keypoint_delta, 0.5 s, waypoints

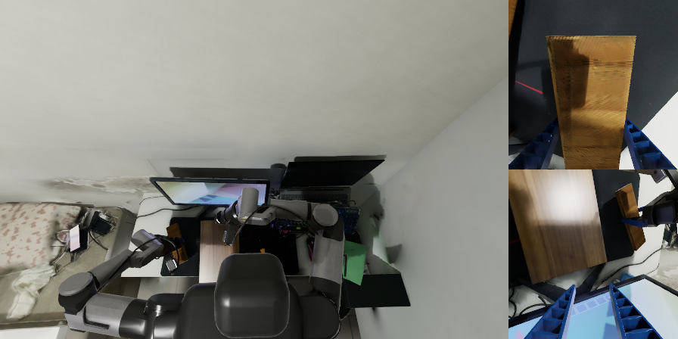R -154 984 266, -47 88 1, -88 -47 1, 39. L -407 1181 193, 12 99 11, -90 15 -40, 65. Camera 1239, 0 87 49, 100 0 0

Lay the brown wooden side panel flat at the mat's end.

R500500500504503500496498500 L499511506518491505450512464
